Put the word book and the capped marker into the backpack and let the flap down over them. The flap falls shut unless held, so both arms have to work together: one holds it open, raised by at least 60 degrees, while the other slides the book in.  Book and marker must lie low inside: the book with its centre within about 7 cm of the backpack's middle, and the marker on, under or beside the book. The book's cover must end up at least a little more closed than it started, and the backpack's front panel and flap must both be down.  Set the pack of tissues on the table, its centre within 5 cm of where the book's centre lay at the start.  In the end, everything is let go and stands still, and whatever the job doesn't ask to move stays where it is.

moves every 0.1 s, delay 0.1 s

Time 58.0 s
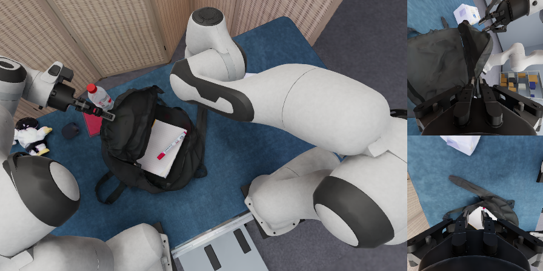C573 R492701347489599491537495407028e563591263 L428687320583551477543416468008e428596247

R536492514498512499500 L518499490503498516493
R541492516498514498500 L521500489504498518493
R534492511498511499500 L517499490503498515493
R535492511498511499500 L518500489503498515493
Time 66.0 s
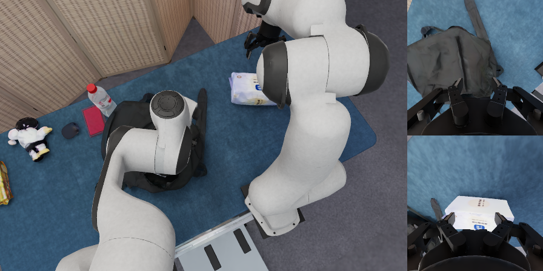C573 R551724394486592463599514498085e551605314 L477709307496600503591505459060e464595198

R500498498 L504494495496502496500
R500499498 L504494496496502496500
R500499498 L504494496496501496500
R500499498 L503495497497501497500
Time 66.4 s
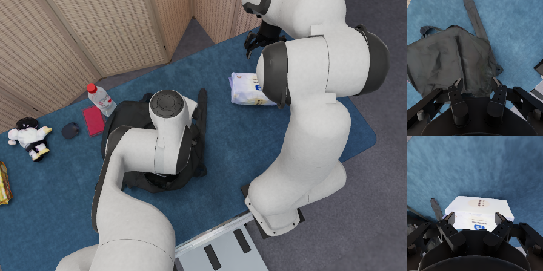C573 R551724394486592463599514498085e551605314 L477708306497600502591503458060e464595198

R500499498 L502497498498501498500
R500499498 L502499499
R500499498 L501500499
R500499498
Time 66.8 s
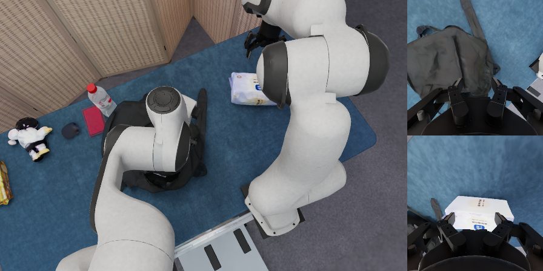C573 R551724394486592463599514498085e551605314 L478707306500600500590500457060e464595198

R500499498
R500499498
R500499498 L502500502501499500500e498499501
R500499498 L507498507502499499500e494497505
R500499498 L515495515504497498500e488494512
L525493526507495496500e480490521
L537493536509492494500e473486534
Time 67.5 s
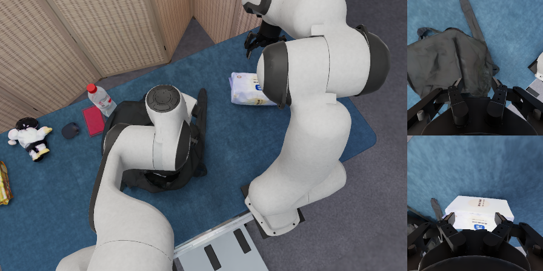C573 R551724394486592463599514498085e551605314 L479705308501600502591500458060e463595198

L546495544510490493500e469484548
L553499550510488492500e470484561
L560504555510486491500e475487572
L566510558509485489500e483491581
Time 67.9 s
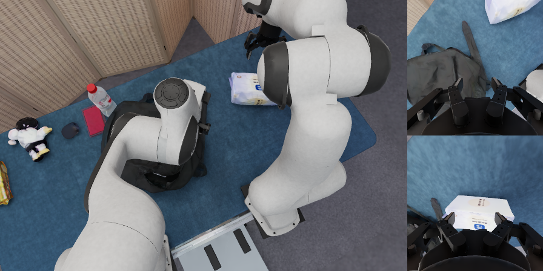C573 R551724394486592463599514498085e551604314 L490700319508599514594497466060e456592206

L571517559509484488500e492497587
L575523558508483487500e504504589
L577530555508483487500e516511587
L579535550508484487500e527517582
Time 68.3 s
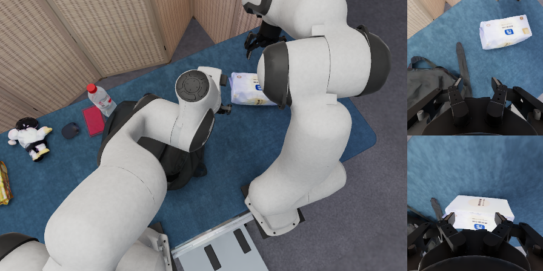C573 R551724394486592463599514498085e551604314 L508702334516595525597489480060e453590225

L580538544508486487500e536523575
L579539537508488487500e543527565
L577539529508490488500e548530555
L572537522508492489500e549531544
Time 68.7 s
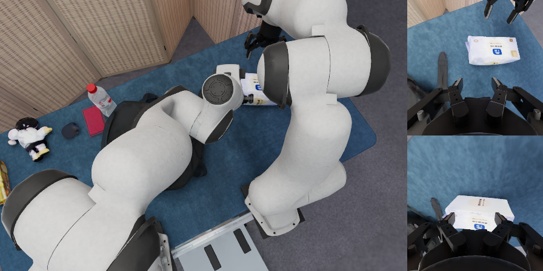C573 R551724394486592463599514498085e551604314 L530712347524590535597477494060e461596246

L566534516508494490500e547530535
L557529511507495490500e543528526
L548522507506497492500e536524518
L536515504504498493500e527518512
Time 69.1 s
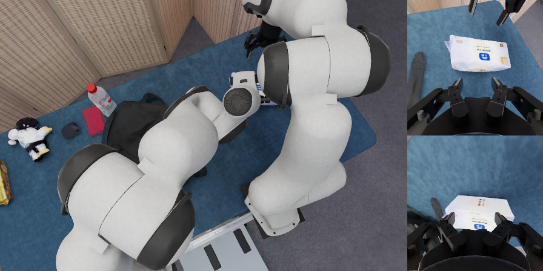C573 R551724394486592463599514498085e551604314 L544720350528587541596471498060e471602254

L526508502503499495500e517512508
L518504501503500496500
L514501501503500496500
L513501500503500496500
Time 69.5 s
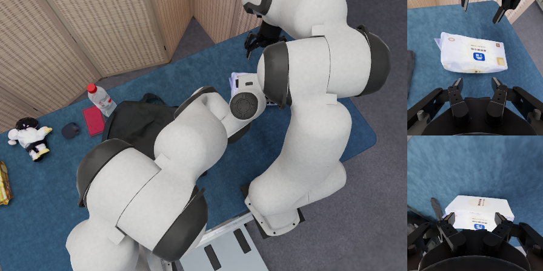C573 R551724394486592463599514498085e551604314 L548723351529586543595469498060e475605256

L513502498502500497500
L514502497502500497500
L513503497501500497500
L509503498
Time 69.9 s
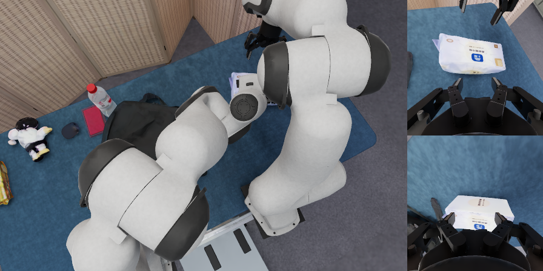C573 R551724394486592463599514498085e551604314 L550723351531584544594467497060e476605256

L504502500
hold
L499499502
L498498501
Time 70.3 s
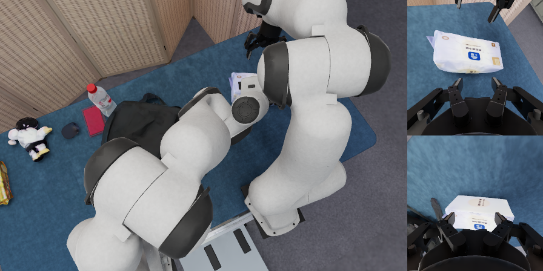C573 R551724394486592463599514498085e551604314 L552724350532584544594466498060e477606257

L498498500
L498499500
L498499499
L498499499
L498499499
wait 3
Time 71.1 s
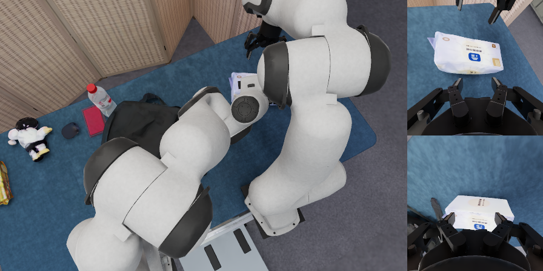C573 R551724394486592463599514498085e551604314 L551723351532584545594466498060e477606257

L500499498
L500499498
R500509500 L500508499500500500460
R500519499 L500518499500500500460
R500533498 L500532501500500500460
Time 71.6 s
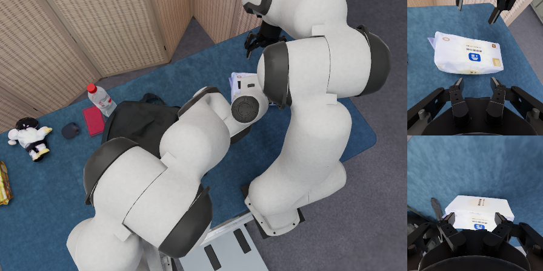C573 R551724393486592463599514498085e551605315 L551724351532584544594466498046e478607258

R500547497 L501545503500500500460
R499544498 L501543504500500500464
R498548498 L503547506501500500473
R498549499 L505547509501500500484
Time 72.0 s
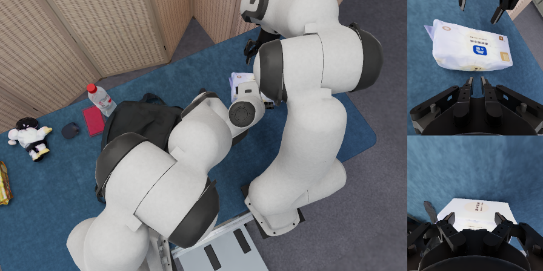C573 R552734392487592462599513497085e549607317 L550733350532584543594466498012e481611261

R497542500 L506540511502500500494
R498535495 L507534517
R498529490 L508528522
R497519483 L508518529
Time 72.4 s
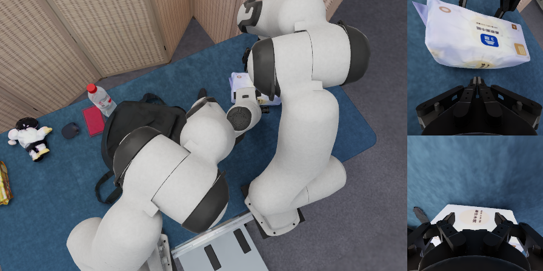C573 R552745390488592462599512498085e548611322 L550744351532585543594466497002e485617266

R497512478 L507511533
R496506475 L506507535
R495501473 L505506535
R493499467 L504506536
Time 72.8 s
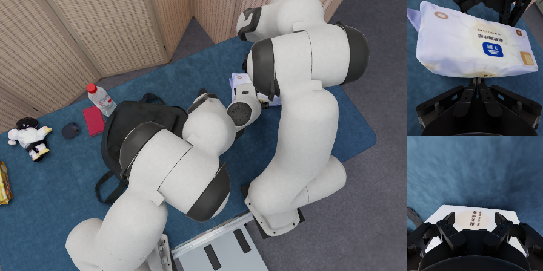C573 R553748387488592464599512498085e548611321 L551747357533584544594465497002e485621270

R492500459 L503505541
R491491457497500503500 L502496540
R490483457494500503500 L501486539
R489472456492500503500 L500472538503499500499
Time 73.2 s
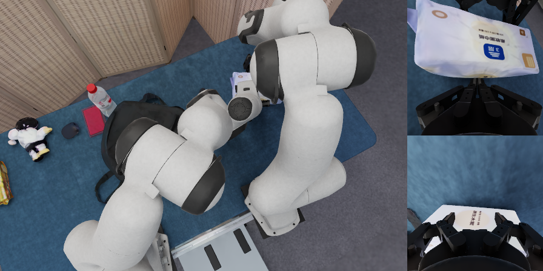C573 R554747388488594469599512498085e549608318 L552747358532585541594466498002e483621272

R489464455491500502500 L501459537504499500499
R489448454490500502500 L501437535505500500499
R489437455490500502500 L501418533505500500499
R489452455490501502500 L501427531506500499499
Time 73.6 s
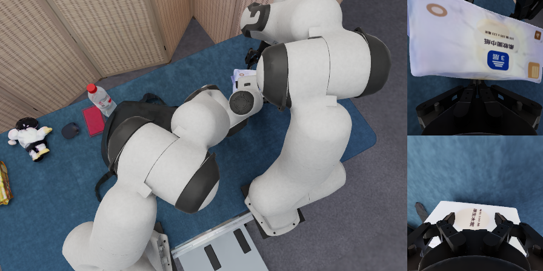C573 R554735388488595471599512500085e551603311 L552742360531586540594466499002e480619272

R488450455490501502500 L500418529506500499499
R487448454489502501500 L500413527506500499499
R487465454488501501500 L501428526506500498499
R487458455488501501500 L500420526506500498499
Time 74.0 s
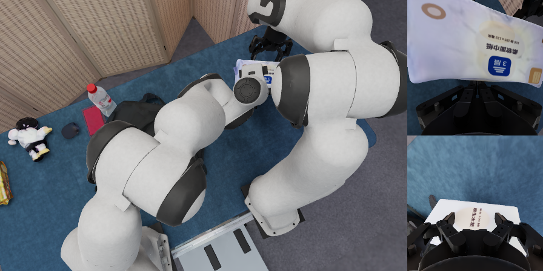C573 R555716388487595473599513500085e555597301 L552726361530587540595468499002e474611267

R486452455487501501500 L500413525506500497499
R487466456487501500500 L501426525506500497499
R477463450487503500500 L491422520506502496499
R468461444487505500500 L481420513506504496499
